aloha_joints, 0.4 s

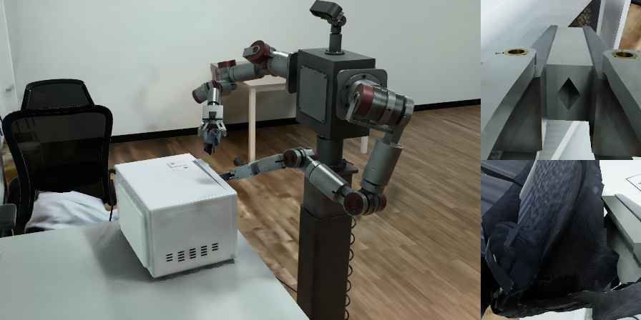R joints 125 -24 -122 -110 109 39 -35, 358 -176 319, 31 85 -42, 94 -34 0, 37. L joints 72 94 -41 -98 -1 45 -13, 374 -36 230, 45 -79 -42, -87 -50 1, 0. Camera 941 1739 977, -32 -88 -34, -94 34 0
[1.253, 1.643, -0.713, -1.717, -0.026, 0.781, -0.224, 0.00, 2.180, -0.414, -2.122, -1.927, 1.896, 0.687, -0.616, 0.44]

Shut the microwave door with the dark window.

[1.236, 1.646, -0.721, -1.700, -0.028, 0.778, -0.230, 0.00, 2.180, -0.414, -2.122, -1.927, 1.896, 0.687, -0.616, 0.00]
